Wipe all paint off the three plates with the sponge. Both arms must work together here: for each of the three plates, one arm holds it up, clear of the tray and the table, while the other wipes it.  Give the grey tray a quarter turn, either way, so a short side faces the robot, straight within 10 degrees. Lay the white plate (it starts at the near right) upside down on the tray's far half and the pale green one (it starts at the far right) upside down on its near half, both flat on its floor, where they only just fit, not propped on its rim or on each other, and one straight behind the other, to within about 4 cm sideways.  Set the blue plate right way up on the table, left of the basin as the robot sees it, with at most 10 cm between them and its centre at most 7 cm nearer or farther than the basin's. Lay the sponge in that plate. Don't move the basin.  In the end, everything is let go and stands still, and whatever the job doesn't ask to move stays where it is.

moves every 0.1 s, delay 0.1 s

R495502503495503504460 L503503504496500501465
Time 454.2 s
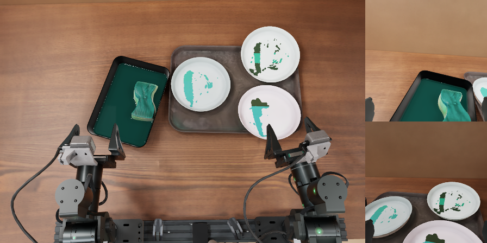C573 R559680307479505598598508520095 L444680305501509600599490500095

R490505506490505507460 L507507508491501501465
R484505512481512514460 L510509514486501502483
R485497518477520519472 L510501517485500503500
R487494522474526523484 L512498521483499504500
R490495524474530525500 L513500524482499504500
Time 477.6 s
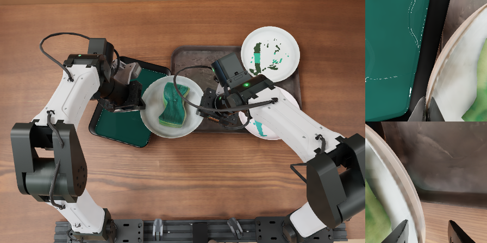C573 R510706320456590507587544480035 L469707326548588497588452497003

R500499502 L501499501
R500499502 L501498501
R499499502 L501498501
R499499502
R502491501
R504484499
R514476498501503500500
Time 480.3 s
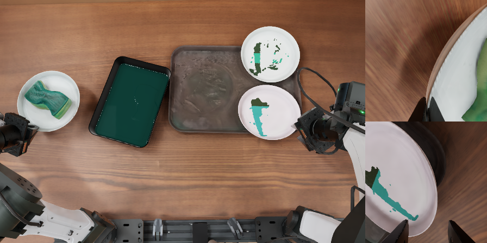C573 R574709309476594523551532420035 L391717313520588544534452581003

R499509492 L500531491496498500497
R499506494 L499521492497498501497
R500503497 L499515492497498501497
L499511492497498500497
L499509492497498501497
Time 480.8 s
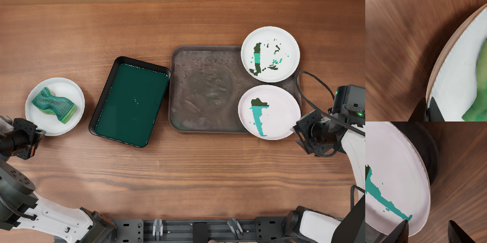C573 R574711307476595521551531420035 L391726313521588543533452581003

L499508493497499501497
L499506493497499501497
L499506493497499501497
L499506493497499501497
L499506494497499501497
L499504496
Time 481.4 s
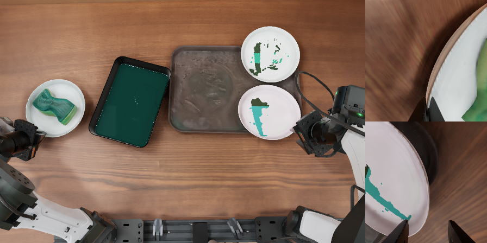C573 R574711307476595521551531420035 L391727311520588542533453582003

L499502498
hold
hold
hold
hold
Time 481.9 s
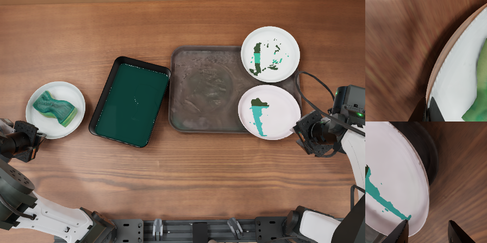C573 R574711307476595521551531420035 L391728311519589541533455583003

L500500500500500499540
L500500500500500499540
L500500500500500500527
hold
L500502498
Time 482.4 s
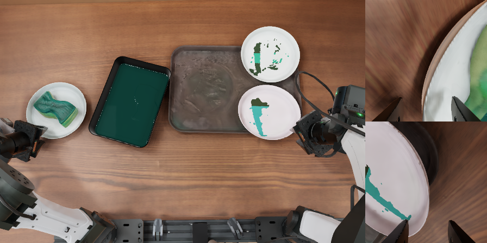C573 R574711307476595521551531420035 L391727311520588542533453582043

L499502497
L499502497
L499502498
L499502497
L499502497
L498494496
L498485494
L501470498496499507500
L502455504496499514500
L510446520493499527500
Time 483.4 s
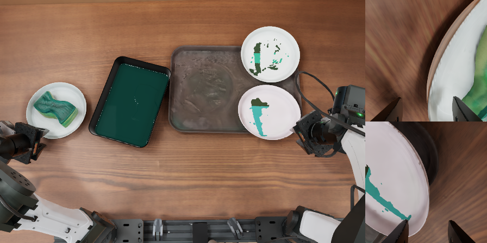C573 R574711307476595521551531420035 L393725309521590539531456584044

L522446531489498535500
L529453534485495539500
L524458529483491542500
L505471524487488537500
L490481521493488533500
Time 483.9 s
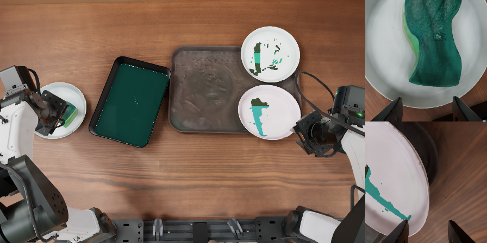C573 R574711307476595521551531420035 L408708323486596524550485586044

L480498511496489522500
L480508505497493514500
L485502504499496509500
L492499501499498506500
L495496501499499505500
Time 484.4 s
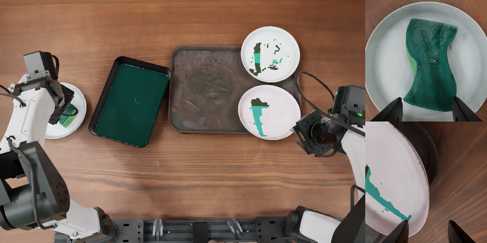C573 R574711307476595521551531420035 L404709327466592518544499590044

L496496501500499504500
L497496501500500504500
L497496501500500504500
L498497501499500503500
L498497501
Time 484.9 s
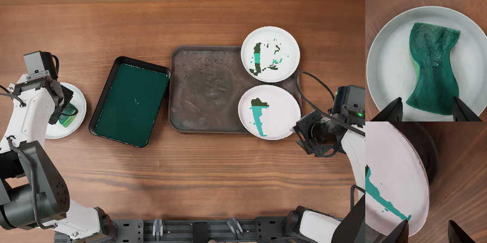C573 R574711307476595521551531420035 L403709326463591517543501590044

L499498501
L500498502
L501498502
L501498502
L502499502
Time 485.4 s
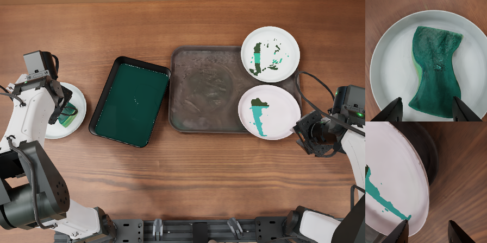C573 R574711307476595521551531420035 L402708326462591516542502591044

L502500501
hold
hold
hold
R501506503500498501492 L499506504501501500531
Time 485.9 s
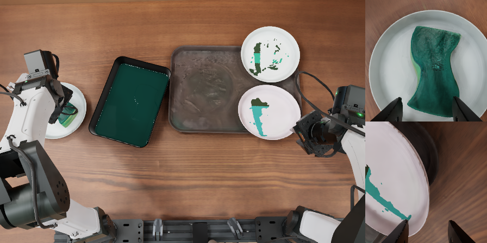C573 R574711307476595521551531420035 L402708327462591516543502590044

R501511505500496501492 L497512507501503500531
R501517506499495502495 L495519509500504500515
R499521504498493503500 L494524506499505500500
R497521502498494503500 L493527504498504499500
R494519501498495503500 L493528500498504498500
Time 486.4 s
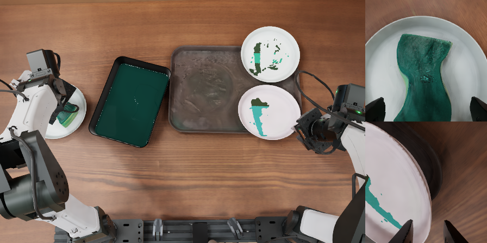C573 R576715311476595522554532422028 L401713332461590520545500589075

R493517500498497503500 L493528496497502498500
R493515500498497503500 L493525494497502498500
R492513499497497503500 L495521494498501498500
R492511499497497503500 L495519493498501498500
R493510499498498503500 L496518492498501497500
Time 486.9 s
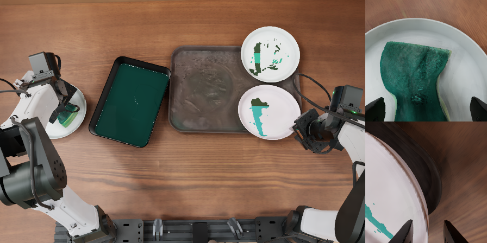C573 R576719312476595522555532423028 L398719334460590521547501588075

R492510499498497503500 L496518492498501497500
R491510498498497503500 L496518492498501497500
R491510498498497503500 L496517492498501498500
R491509498498497503500 L498515491498500498500
R491507498497497503500 L499512491498500498500
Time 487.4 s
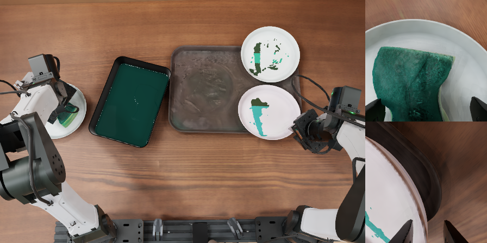C573 R576721312476594523555532423028 L397723335461590521547501588075

R491506498497497503500 L499510491498500498500
R492506498498497503500 L499509491
R492505498498498503500 L499509491
R494504499498498502500 L499509492
R496502499 L499507493
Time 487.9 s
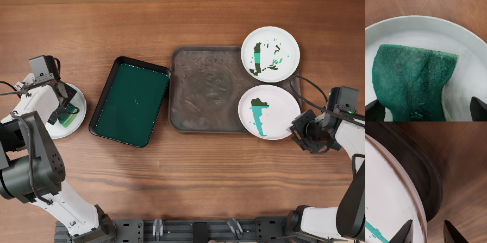C573 R575722312474594521555532423028 L397724334461590520547501588075

R498501500 L499505496
L500502498
hold
hold
hold
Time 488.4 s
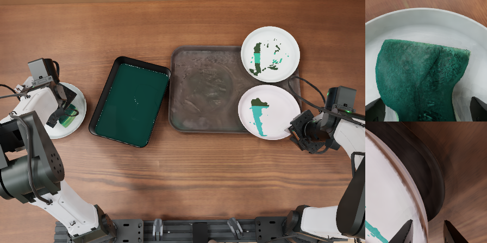C573 R574723311473594520556532423028 L397725333462591519548501588075

hold
R501499501500500500473 L500500500500500500460
R501499501501500500473 L500500500500500500460
R501499501501500500492 L500500500500500500460
L500500500500500500460
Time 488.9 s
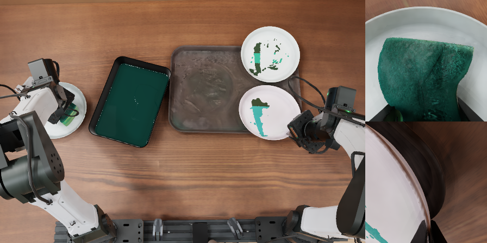C573 R574723311473594519556532424004 L397726332463591519548501588046

L500499500500500500460
L500499500500500500460
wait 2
R501491501
R500482501
R498466503 L499490503503500501490
R497454507504499499497 L498480505505500502490
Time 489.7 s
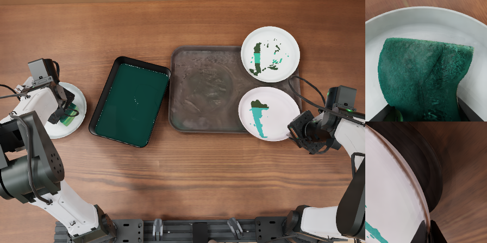C573 R573721309472595516556530423004 L397726332463591519548501588046

R484455515508495499498 L497459508509500503490
R470463518509490499498 L495438511513500504490
R452477515507486501498 L504428510512507504490
R443484514506485502498 L513428510510514504490
R438487514506484503498 L531442508506527503490
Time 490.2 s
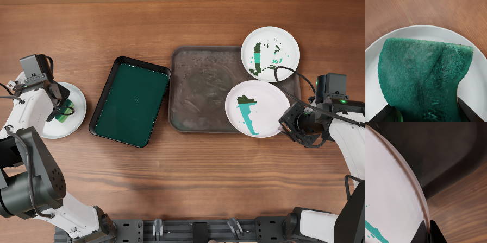C573 R561710312470594515567533434004 L397713332462589525550497587046

R437487517507484503498 L545453506504537503490
R437490516505485504498 L560463503502546503490
R436493514504485504498 L567473496499550502490
R435493514504484504498 L568477495498552502490
R434492515504484504498 L568476495499553502490
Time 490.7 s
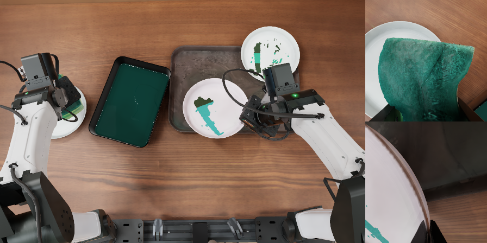C573 R535708316463592513582538458003 L414699332476588541583497555046

R440492514504485504498 L568475494499553502490
R445492513504487504498 L569475493500553501490
R459493510503490503498 L569473495501553501490
R470493508503493503498 L569467498504553500490
R483494506502497502498 L570463501506552500490
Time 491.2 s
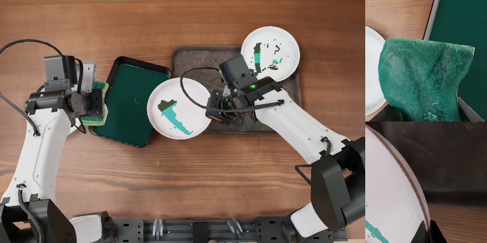C573 R514707320459591508588542477003 L439695326503593538600499494046

R490495505 L571464501506551499490
R492495505 L578472502506548499490
R493495505 L584483504505544498490
R493495505 L588495503503539498490
R493495505 L587500502502534497490
